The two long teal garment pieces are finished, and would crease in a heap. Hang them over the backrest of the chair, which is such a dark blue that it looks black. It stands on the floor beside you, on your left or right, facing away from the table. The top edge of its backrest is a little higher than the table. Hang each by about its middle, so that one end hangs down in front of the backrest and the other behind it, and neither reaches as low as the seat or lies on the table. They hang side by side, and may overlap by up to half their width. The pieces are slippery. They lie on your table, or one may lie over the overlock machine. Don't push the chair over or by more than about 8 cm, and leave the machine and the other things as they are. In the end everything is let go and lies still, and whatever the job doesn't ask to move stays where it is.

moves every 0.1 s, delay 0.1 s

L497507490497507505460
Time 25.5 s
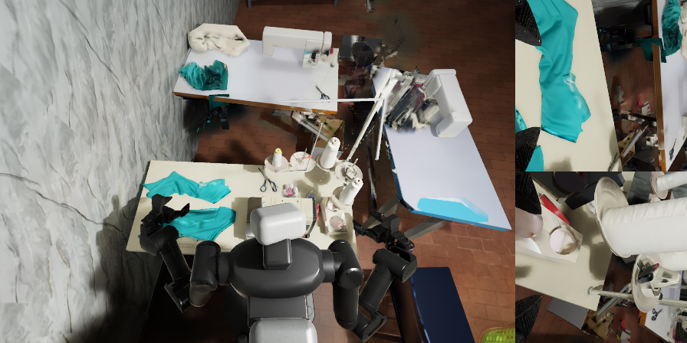C562 R617807351465556575591503540093e587789241 L401809374530559575593499463093e428797263

L494514479494513510460
L489519473491515512460
L490519472491516512460e472479475
L490519473492515512474e474477476
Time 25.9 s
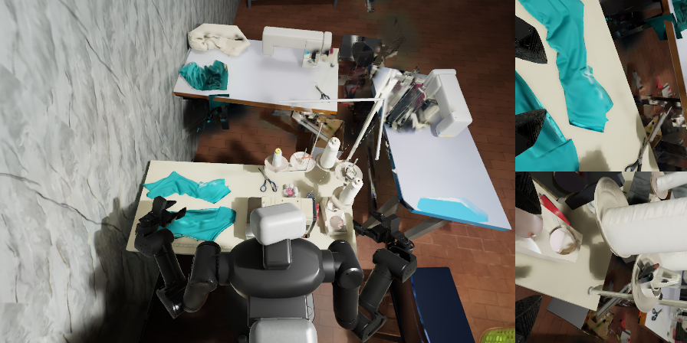C562 R617807351465556575591503540093e587789241 L399814366535568564584508446050e422792258

L489520472491515512485
L490519472491516512494
L490518473492515512500
L490519473492515512500
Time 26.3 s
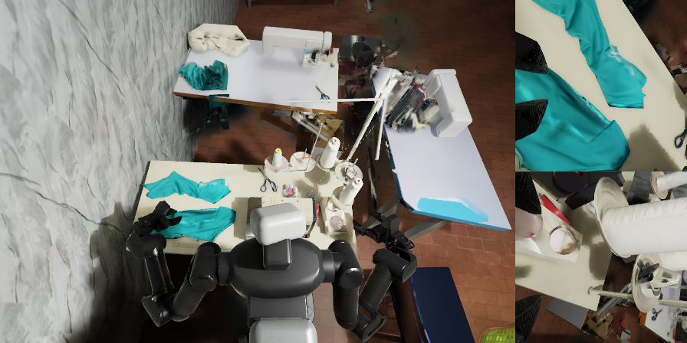C562 R617807351465556575591503540093e587789241 L395821356534580548567515428031e412784250

L490518472491516512500e479473484
L490518472491516512500e478470484
L490518472491516513500
L490519472491515512500
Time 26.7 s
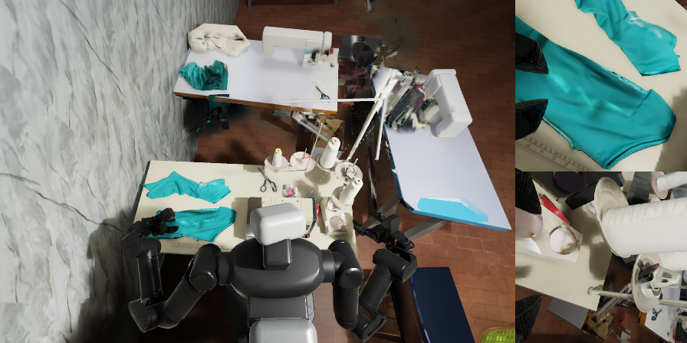C562 R617807351465556575591503540093e587789241 L391828345528591532546516413030e405775244

L491518473492515512500
L491518473492516512500
L492518473492516511500e488477492
L495511483495509506500e491484496
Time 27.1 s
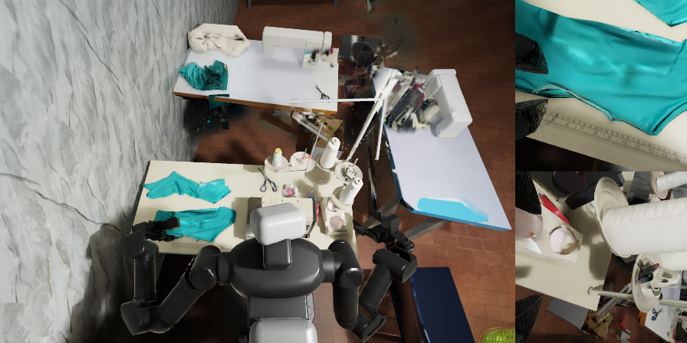C562 R617807351465556575591503540093e587789241 L387835335517597517522513403030e402768241

L498505492497502502500
hold
hold
hold
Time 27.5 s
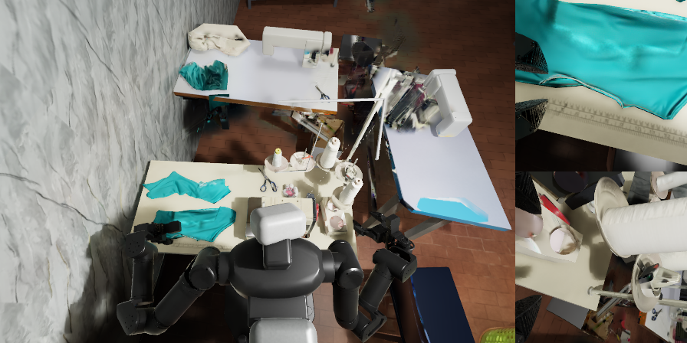C562 R617807351465556575591503540093e587789241 L386837332514598513517511402030e400764240

hold
L502511501500501500500
L504521503
L505527503499502500500
L505527504
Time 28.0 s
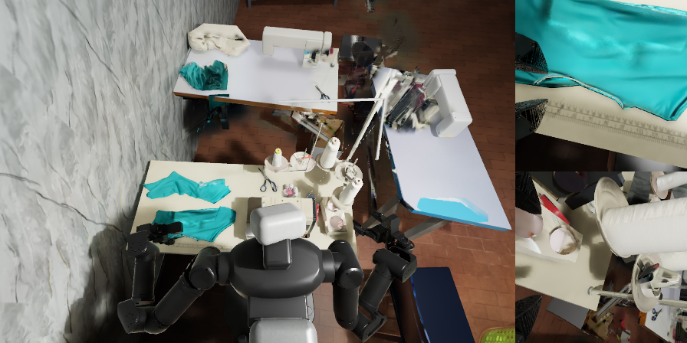C562 R617807351465556575591503540093e587789241 L387842333513598513516511402030e400765241

L504521502
L503515501
L502512502
L502512502
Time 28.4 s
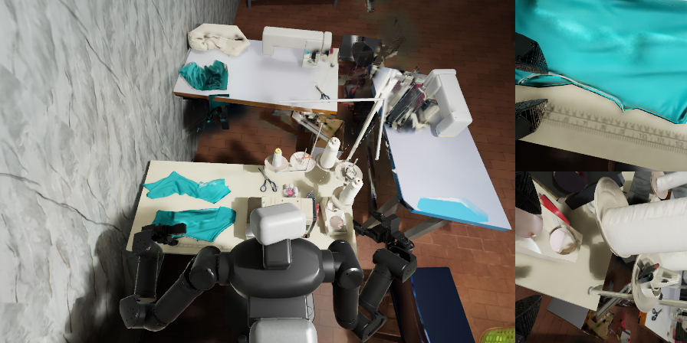C562 R617807351465556575591503540093e587789241 L388850334514598512515510402030e399766244

L501508501500500500470
L501505499500500500470
L501505495499500499479
L501504495499500499491
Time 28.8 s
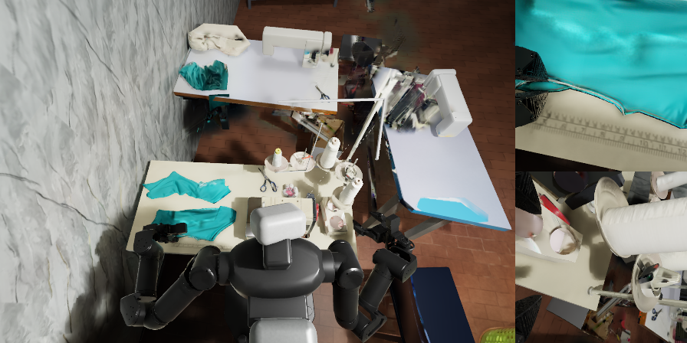C562 R617807351465556575591503540093e587789241 L388851335513598514514512402010e399767245

L501504495498500499491
L501504495498500500491
L501504495
L501504495
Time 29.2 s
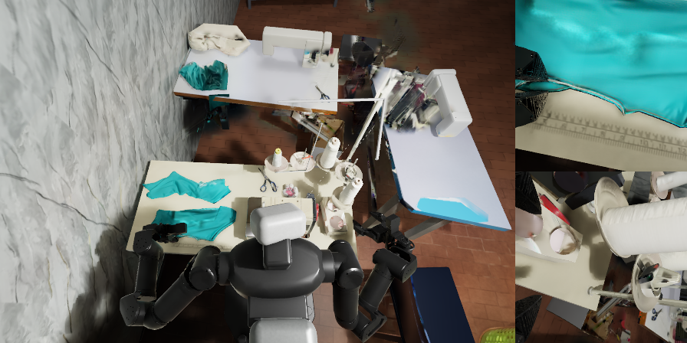C562 R617807351465556575591503540093e587789241 L388851335513598513514511402009e399767245

L501504495
L501504495
L501504495
L501504495
L501504495
L501504495
L501504495
L501504495
L501504495
L501504495
L501504495
L502486495498500497491
L503467495497500495491
L501455502499501496491
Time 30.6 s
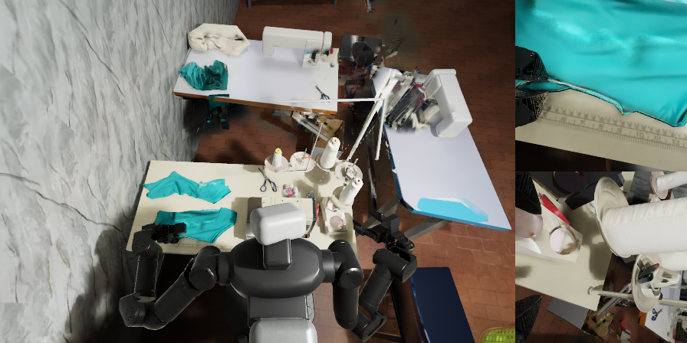C562 R617807351465556575591503540093e587789241 L389848333517598510514508401009e398766244

L501452504500501497491
L502453503500501496492
L503454503499502496492
L505454504499501497492e485478503
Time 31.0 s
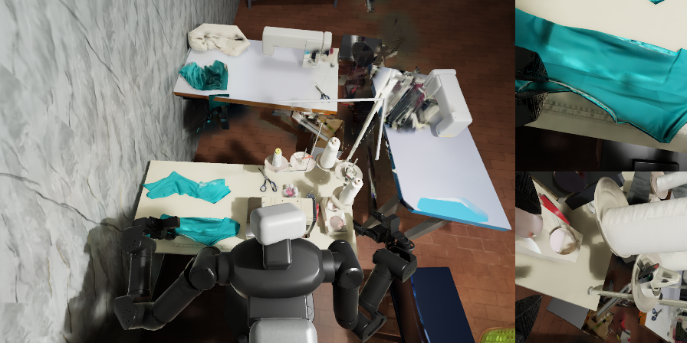C562 R617807351465556575591503540093e587789241 L391829333524597507513504401009e396763244

L509454505500501496492e485474502
L515452502499502495492
L520449502499501493492
L528447506501501491492
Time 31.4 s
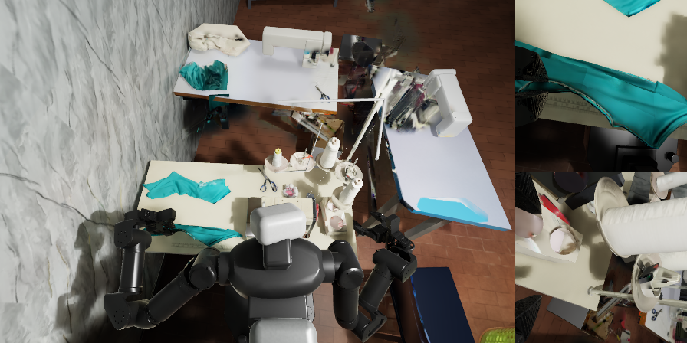C562 R617807351465556575591503540093e587789241 L397810333532595504512500401009e392756246

L532446507501500491492e490482505
L536447506501500491492e488477506
L537449503500501492492
L538450503500501491492
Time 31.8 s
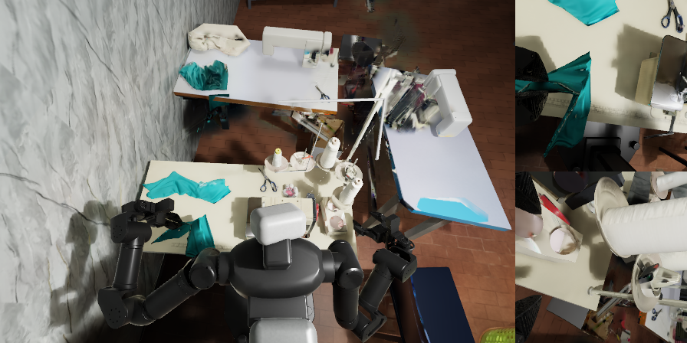C562 R617807351465556575591503540093e587789241 L411789335546589503512497401009e388750249

L539449505501501491492
L539449505501500491492e489481515
L539449504501500491492e488477516
L537451504501500492492
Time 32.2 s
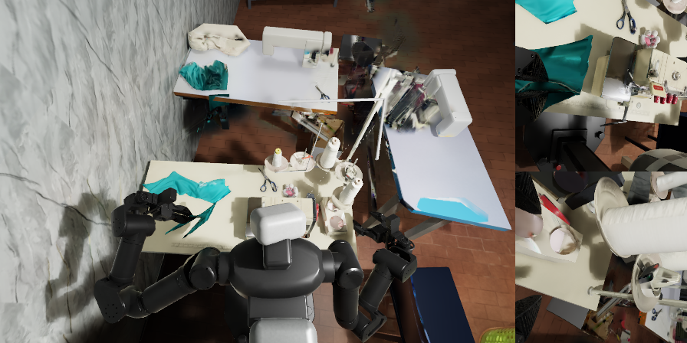C562 R617807351465556575591503540093e587789241 L428768335559580502512494401009e384746256

L538450504501501492492
L539449504501501491492
L538449505501500491492
L537450505501500491492
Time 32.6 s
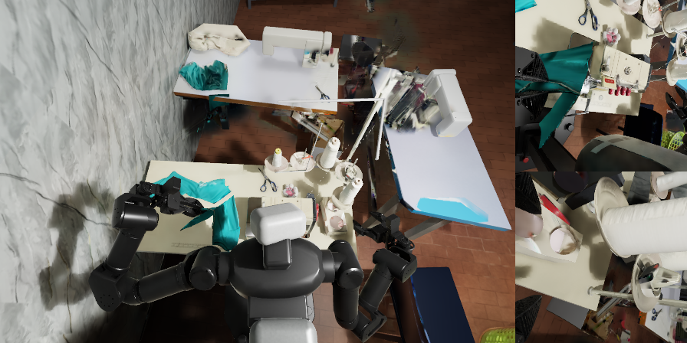C562 R617807351465556575591503540093e587789241 L445748336570571501510491401009e380739267

L537449505502500491492
L521469503502500495492
L505489502
L500498501
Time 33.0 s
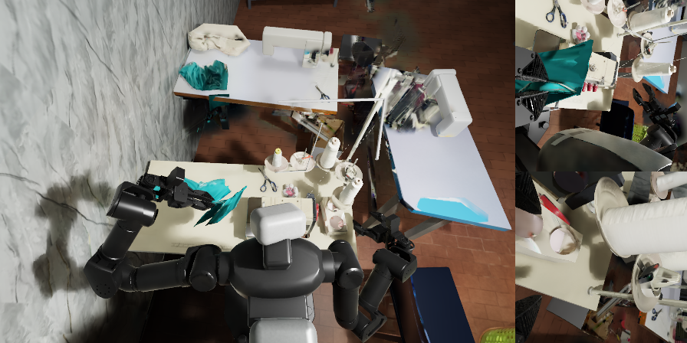C562 R617807351465556575591503540093e587789241 L456733337577564501509491401009e378731276

hold
hold
hold
hold
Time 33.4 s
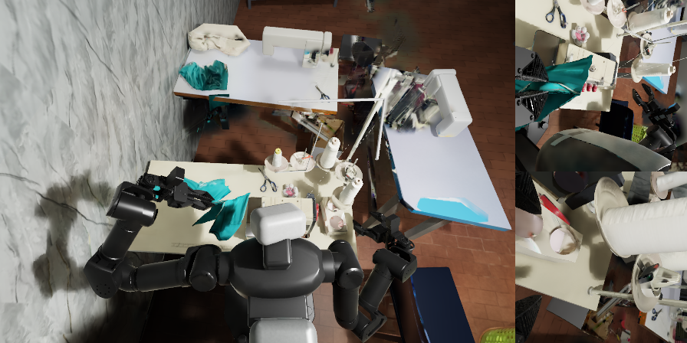C562 R617807351465556575591503540093e587789241 L457733337577564501509491401009e378731276

hold
hold
hold
hold
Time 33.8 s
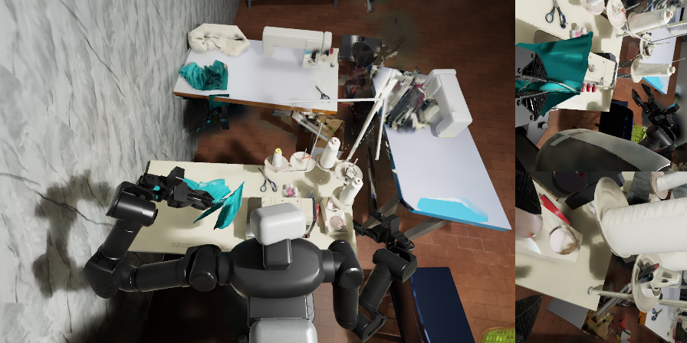C562 R617807351465556575591503540093e587789241 L456733337577564502509491401009e378731276

hold
hold
hold
hold
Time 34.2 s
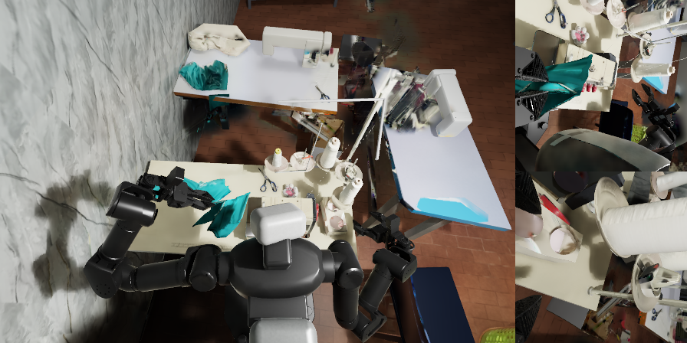C562 R617807351465556575591503540093e587789241 L456733337577564501509491401009e378731276

hold
hold
hold
hold
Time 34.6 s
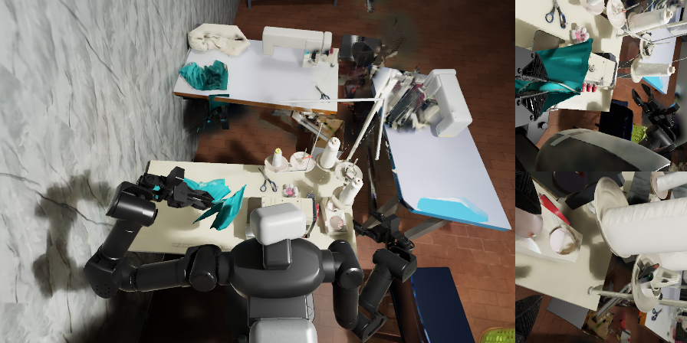C562 R617807351465556575591503540093e587789241 L456733337577564501509491401009e378731276

hold
hold
hold
hold
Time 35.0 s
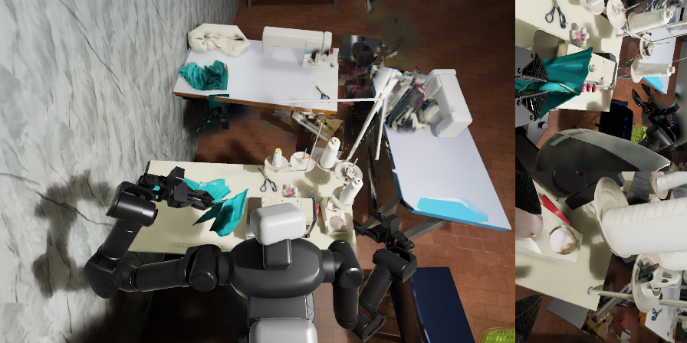C562 R617807351465556575591503540093e587789241 L456733337577564501509491401009e378731276

hold
hold
hold
hold
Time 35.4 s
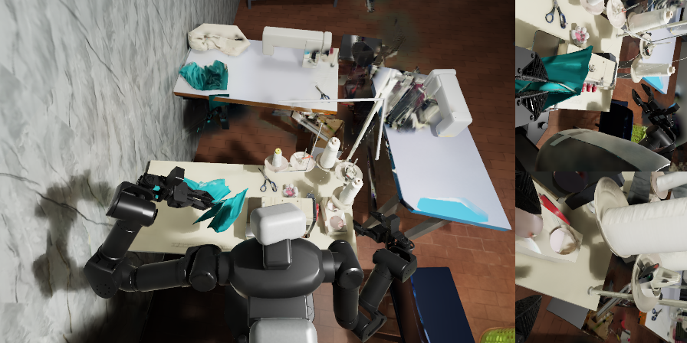C562 R617807351465556575591503540093e587789241 L456733337577564501509491401009e378731276

hold
hold
hold
hold
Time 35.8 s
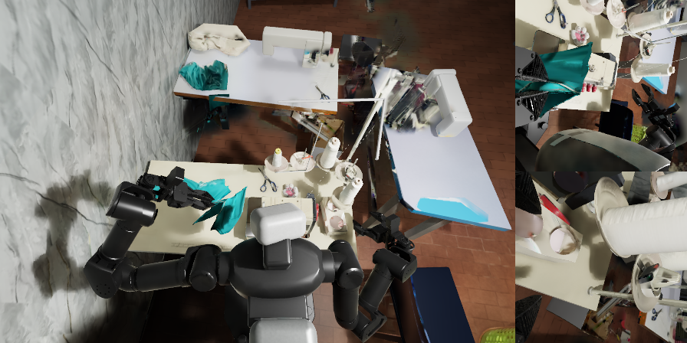C562 R617807351465556575591503540093e587789241 L456733337577564502509491401009e378731276

hold
hold
hold
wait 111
R492480482501505505460 L507500504498500507492
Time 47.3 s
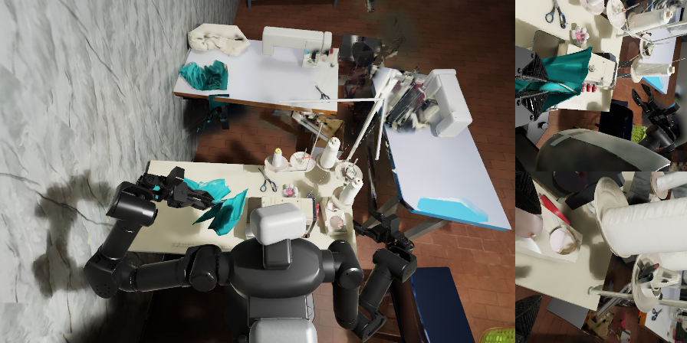C562 R617807351465556575591503540093e586788239 L456733337577564502509491401009e379729277

R485461463503511510460 L514500509495500514492
R478453462502509511460 L518499510495501517492
R476457466499506511460 L518499510495500517492
R470459478497496512474e522462468 L518499509495500517492
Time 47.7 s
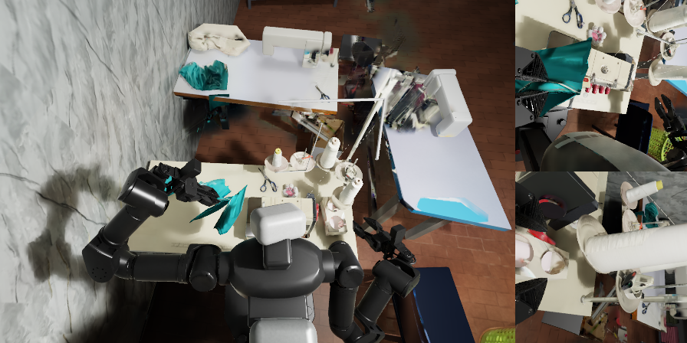C562 R609791340464547581593517531052e581783231 L462733340564577498512487402009e381715288

R465464482494488515484e539478492 L518499510496500517492
R463463492495485514494 L518499510496500517492
R462461496496486515500 L518498510495501516492
R461460498497486515500 L518499510494500516492e541448522
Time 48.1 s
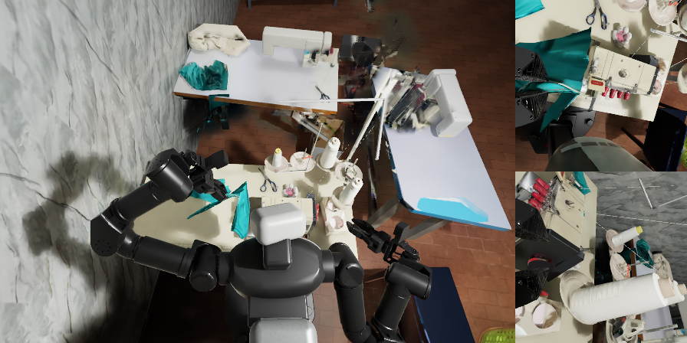C562 R592776333442542570580541543032e594774228 L469733344544590493516484403009e391695302

R461462500498486515500e544502536 L518500510494500517492e546447516
R458464501498485515500e540488523 L508500508497499511492
R456467499496485516500 L502500503500500503492
R449469499493486514500
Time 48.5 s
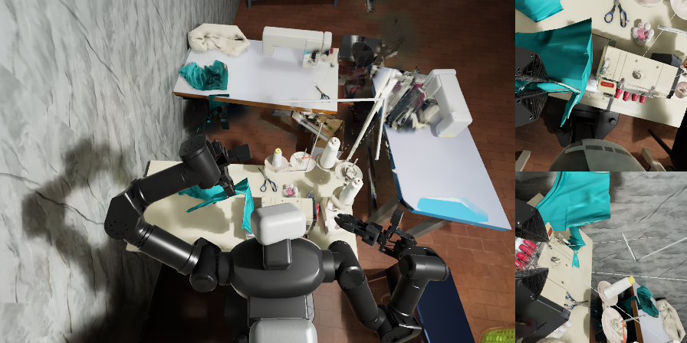C562 R574761333420528554558558556032e611773239 L474733347527595488519482403009e404679309

R444473499491488510500e539438490 Le503490489
R439480498489489508500e539439500 Le505487486
R435486497488488507500 L498500502
R434485498489488507500
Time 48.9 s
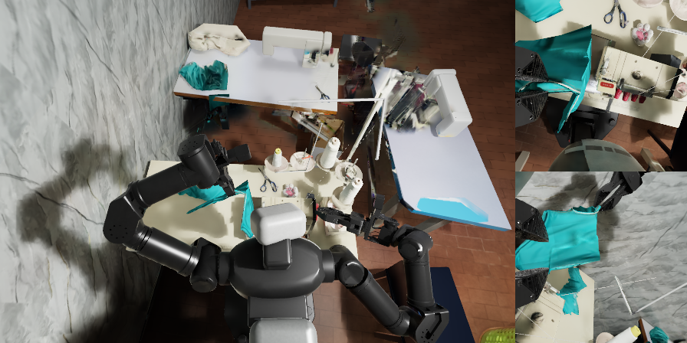C562 R551748335409519538539572558032e626754241 L474733347527595488519483403009e405677305

R434485498490488507500
R434485497491487507500 Le506487486
R434484497491487507500 Le507486484
R434484498490488507500 L498500501
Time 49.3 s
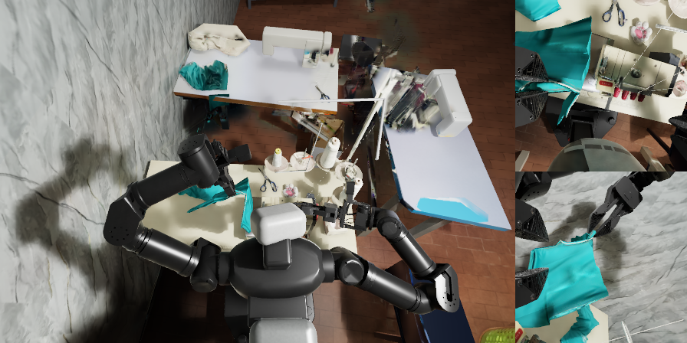C562 R524739338403511521521582553031e640739262 L474733347528595488518482403009e405676304

R434485497491488507500
R461494495495492504500
R488502493498496500500 Le504493493
Le504494494
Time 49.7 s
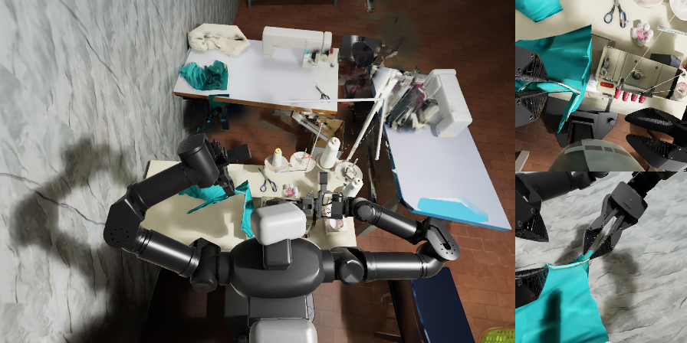C562 R504734338400504509508588547031e643727290 L474733347528595488518482403009e406674302

hold
hold
hold
hold
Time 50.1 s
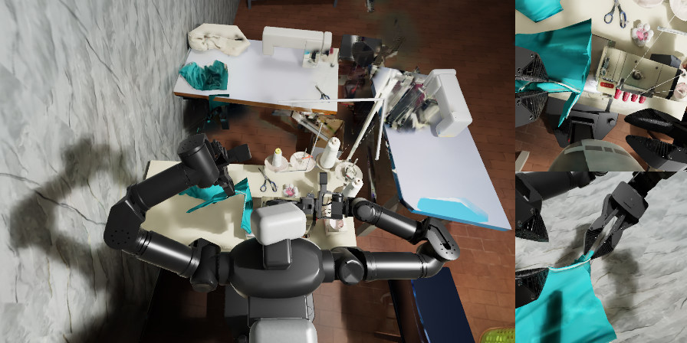C562 R504734337400504508508588547031e643727290 L474733347528595488519482403009e406673301

hold
hold
hold
hold
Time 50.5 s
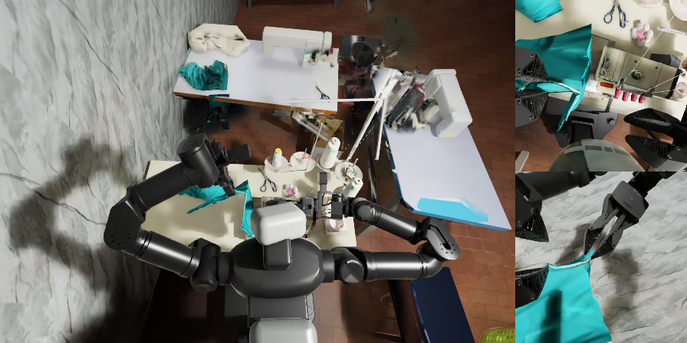C562 R504734337400504508508588547031e643727290 L474733347528595488519482403009e406673301

hold
hold
hold
hold
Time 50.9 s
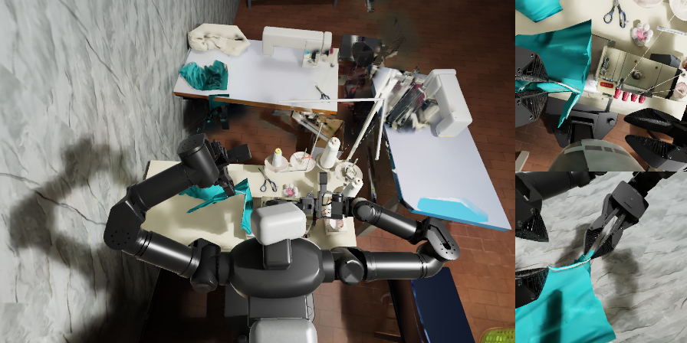C562 R504734337400504508508588547031e643727290 L474733347528595488519482403009e406673301

hold
hold
hold
hold
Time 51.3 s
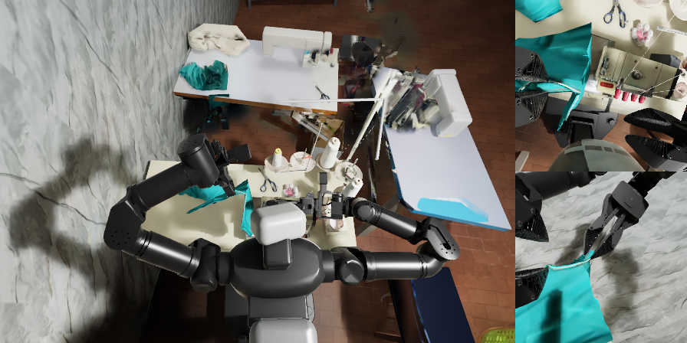C562 R504734337400504508508588547031e643727290 L474733347528595488519482403009e406673301

hold
hold
hold
hold
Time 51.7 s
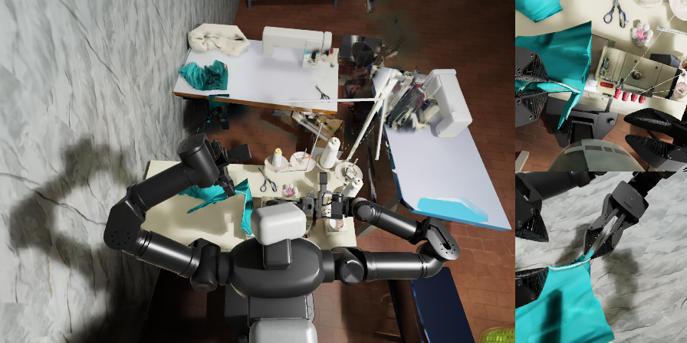C562 R504734337400504508508588547031e643727290 L474733347528595488519482403009e406673301

hold
hold
hold
hold
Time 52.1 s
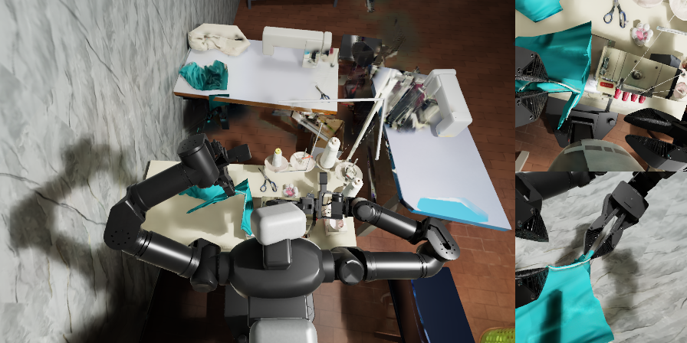C562 R504734337400504508508588547031e643727290 L474733347528595488519482403009e406673301

hold
hold
hold
hold
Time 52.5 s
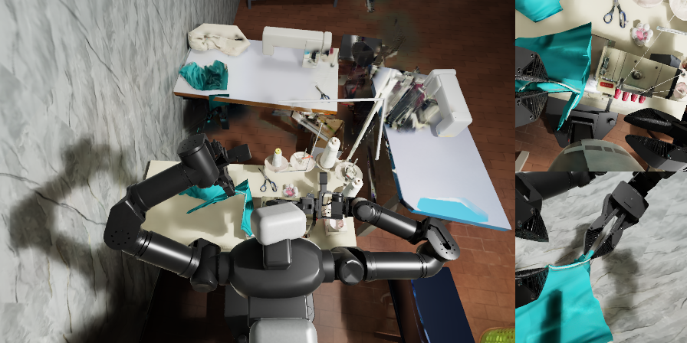C562 R504734337400504508508588547031e643727290 L474733347528595488519482403009e406673301

hold
hold
hold
hold
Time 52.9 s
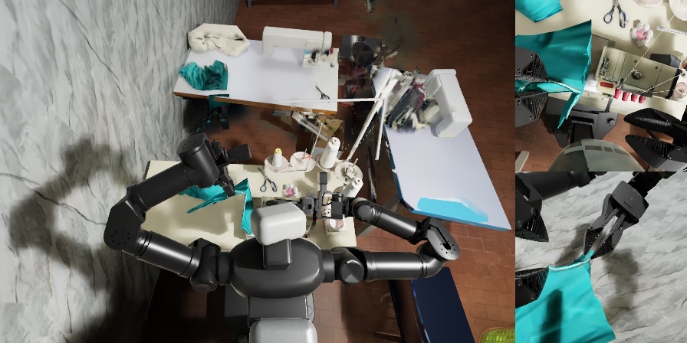C562 R504734337400504508508588547031e643727290 L474733347528595488519482403009e406673301

hold
hold
hold
hold
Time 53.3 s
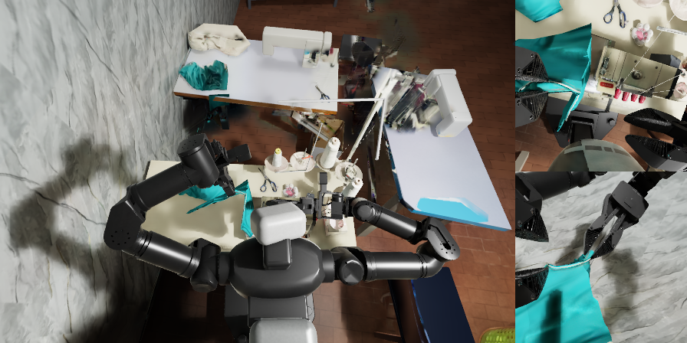C562 R504734337400505508508588547031e643726291 L474733347528595488519482403009e406673301

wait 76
R489504500503501502500
R478508501507503503500
R473513494507502503500
R473513493506502503500
R473514493506502503500
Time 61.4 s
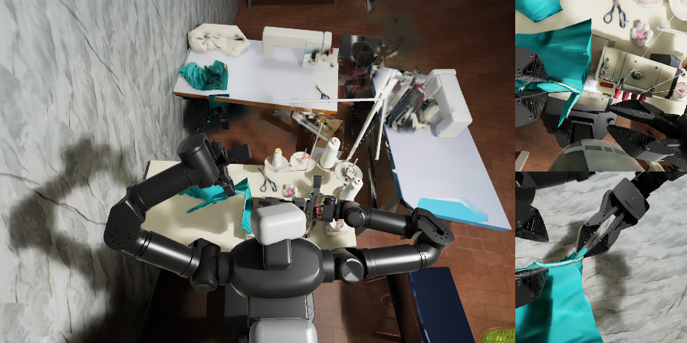C562 R496736340401499514507582556031e641725300 L474733347528595488519482403009e406673301

R473514493506502503500
R478512494503501502500
R483509495501500502500
R488505499
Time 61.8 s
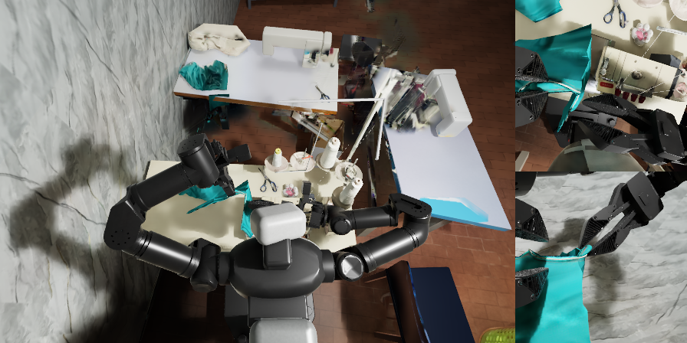C562 R486740339402494517506577563031e634725317 L474733347528595488519482403009e406673301

R490504500
R492501500
R492500501
R495500501500500500469
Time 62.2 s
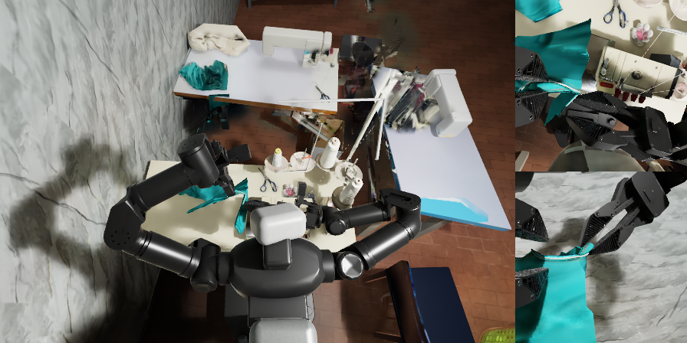C562 R482741339402493517506577563031e630726324 L474733347528595488519482403009e406673301

R498500500500500500469
R500500500500501500478
R500500500500500500491
R500499499500500500491
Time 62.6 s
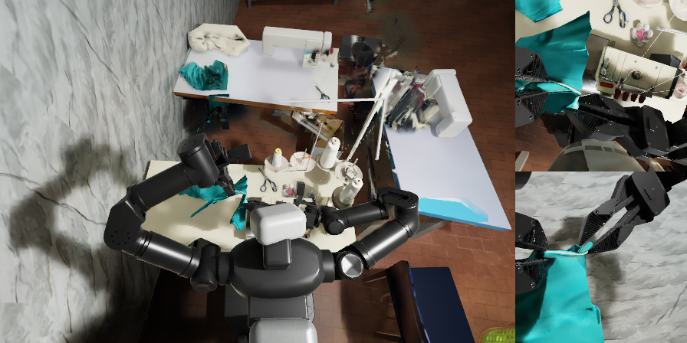C562 R481741339402493518506577564010e629726325 L474733347528595488519482403009e406673301

R500499499500500500491
hold
hold
hold
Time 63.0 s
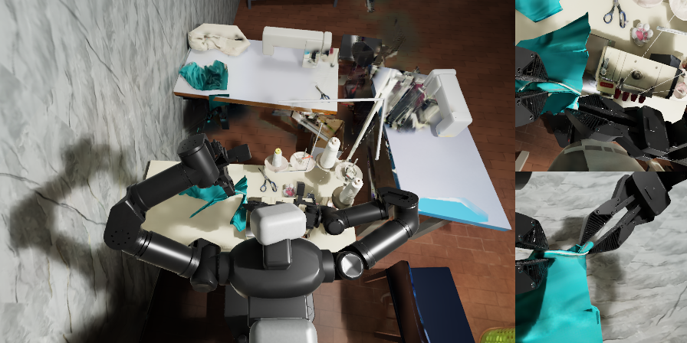C562 R481741339402494517506577563010e629726325 L474733347528595488519482403009e406673301

hold
hold
hold
hold
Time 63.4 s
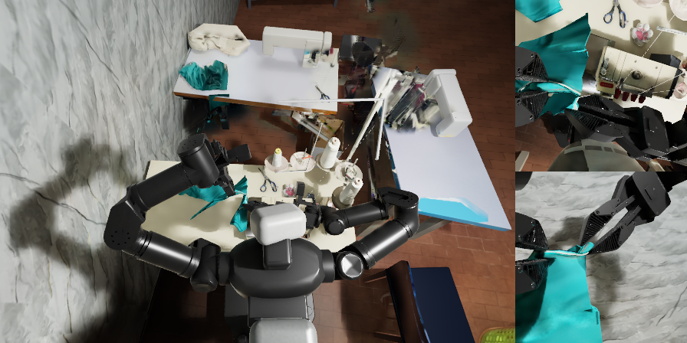C562 R481741339402494517506577563010e629726325 L474733347528595488519482403009e406673301

hold
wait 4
L500500500500499500522
L500500500500499500522
L500499501500500500518
